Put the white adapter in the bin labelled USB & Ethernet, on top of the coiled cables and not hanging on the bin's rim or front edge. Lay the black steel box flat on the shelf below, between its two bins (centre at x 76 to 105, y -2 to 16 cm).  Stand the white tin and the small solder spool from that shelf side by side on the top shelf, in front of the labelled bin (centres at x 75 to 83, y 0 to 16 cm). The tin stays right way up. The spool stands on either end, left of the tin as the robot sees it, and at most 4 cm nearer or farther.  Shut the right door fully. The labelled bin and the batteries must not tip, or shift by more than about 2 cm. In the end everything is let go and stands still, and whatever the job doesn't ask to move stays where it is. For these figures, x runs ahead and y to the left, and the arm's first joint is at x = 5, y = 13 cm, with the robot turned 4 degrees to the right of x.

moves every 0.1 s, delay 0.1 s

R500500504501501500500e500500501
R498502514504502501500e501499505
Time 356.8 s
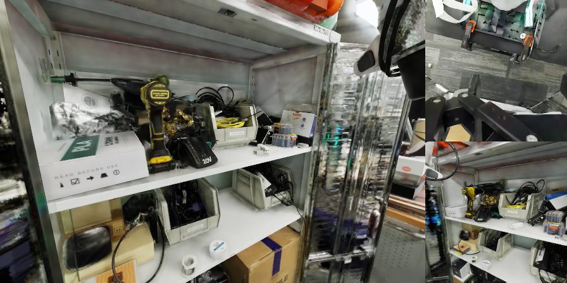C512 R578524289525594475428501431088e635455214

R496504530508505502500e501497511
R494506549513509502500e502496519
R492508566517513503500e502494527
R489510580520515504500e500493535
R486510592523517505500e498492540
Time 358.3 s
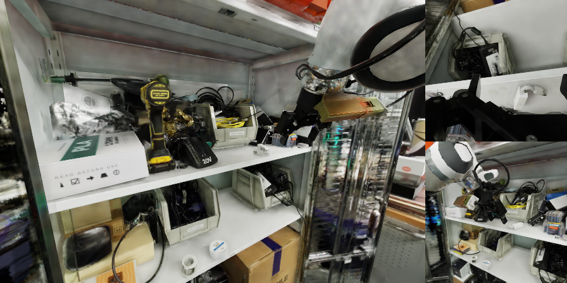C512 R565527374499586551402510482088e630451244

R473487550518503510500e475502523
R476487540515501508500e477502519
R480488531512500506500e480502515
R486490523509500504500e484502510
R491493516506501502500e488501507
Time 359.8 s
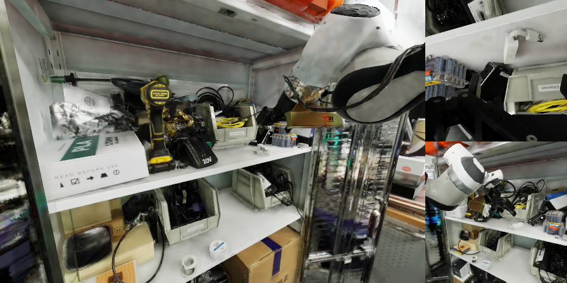C512 R555522392490571570401500485088e622452252

hold
hold
hold
R499509507500500501479
R498519516500501501479
R497529524499501500464
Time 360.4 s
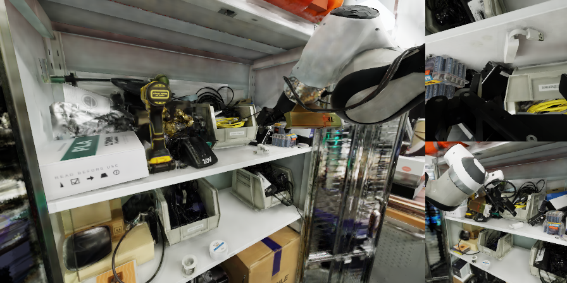C512 R555523393489570570401500485081e620452253

R495536528499501500474
R493538532499501499479
R493538535500500498488
R495530531501500498491
R498523526501500498494
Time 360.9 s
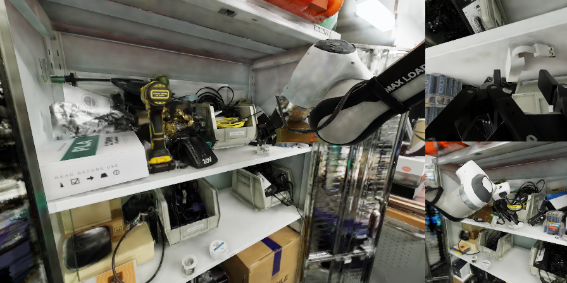C512 R553534400489571569401498486046e609455258

R499515518500500498474
R500508513500499499478
R501503508500499499463
R502500505499499500472
R504486498499499500481
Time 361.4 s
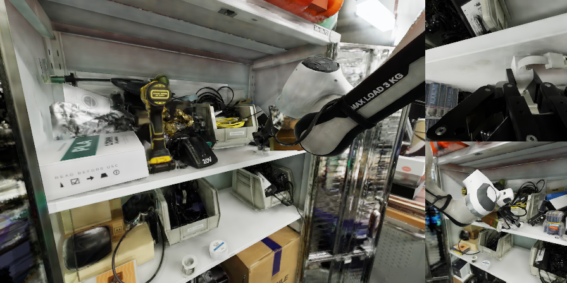C512 R552540406491570571401500487019e600458263

R506472492499499500484
R506458488499497500484
R506449483499495500484
R499441486500487500490
R492439490501480500490
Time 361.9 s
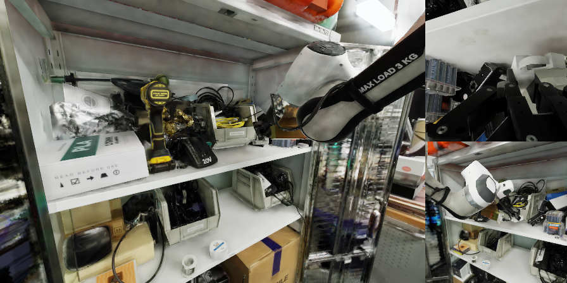C512 R551528406487568573401499484016e604456261

R493457491500483500490
R488460494500481499490
R490474494500485499490
R487467498501482499490
R490473497500485499490
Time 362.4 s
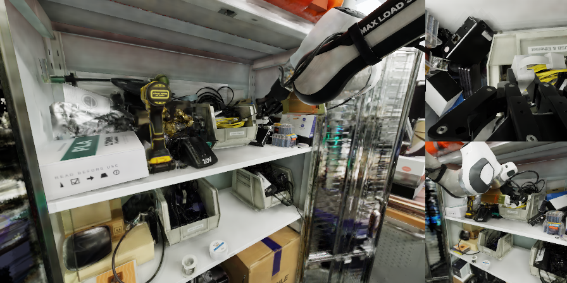C512 R547510406472564572407499464016e610454257

R494481496499488499490
R498491495498493499490
R500498494497495499490
R501501493497496500490
R501501493497497500490
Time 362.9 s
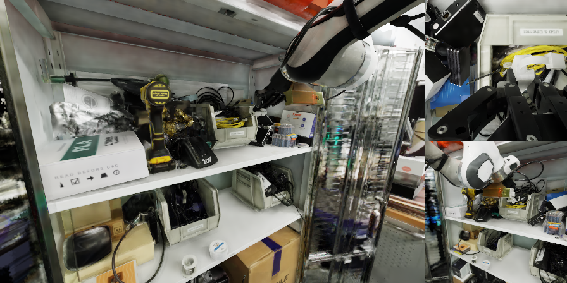C512 R545505407466562570410501456016e610454257

R501500493497497500490
R501499494497498500490
R501498495
R501498497
hold
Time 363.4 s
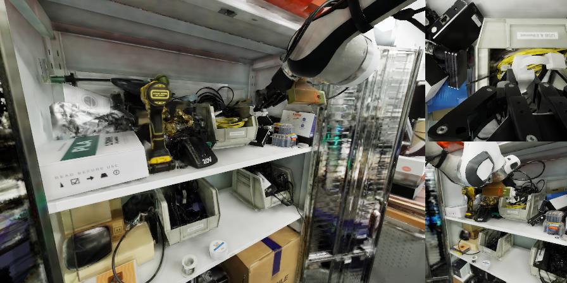C512 R545505406464564568411500454016e611454257

hold
R500502500
R500503501
R500502501
R500502501
R500502501
R500502501
R500502501
R500502501
R500502501
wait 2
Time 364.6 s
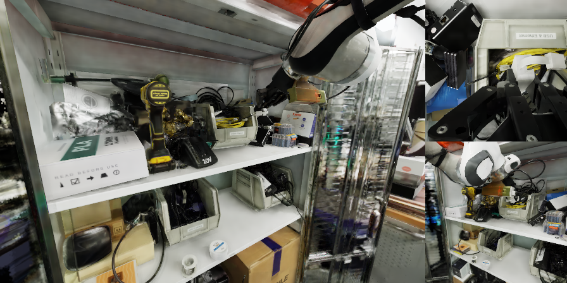C512 R545505405464565567412500453016e612454256

hold
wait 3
R484499517503498502490
R468498533506496504490
R453497549510494504490
R444498561512494503490
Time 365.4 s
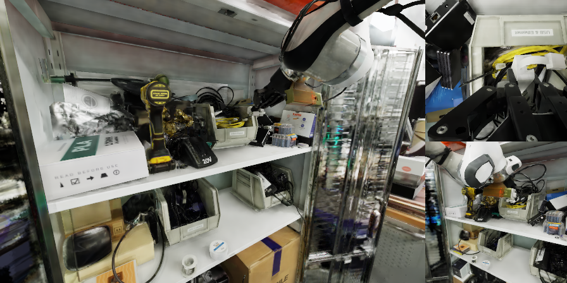C512 R541505408459562567413496451016e608455259

R446503562511495502490
R452507560510496502490
R465511549508498501490
R476514539507499501490
R484516528506499501490
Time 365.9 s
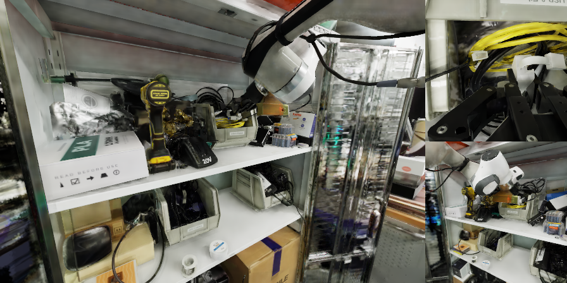C512 R525510424454555569416498446016e592466273

R488517521505499501490
R493512515504499500490
R498509512
R501507509502500499514
R501506506502500499514
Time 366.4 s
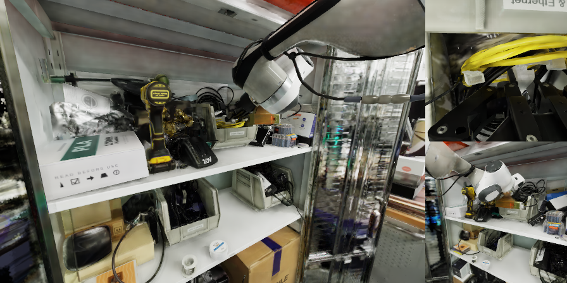C512 R521515429452552571417498445016e589471279

R501504505501500499526
R501500504502500499519
R499496503502500499510
R500495503
R500495503
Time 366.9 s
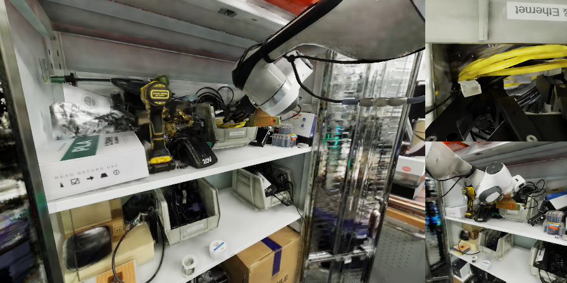C512 R522517430452553570417498445042e589471279

R500495503
R500495503
R500495503
R500495503
R500496503
R499497502
R499498502
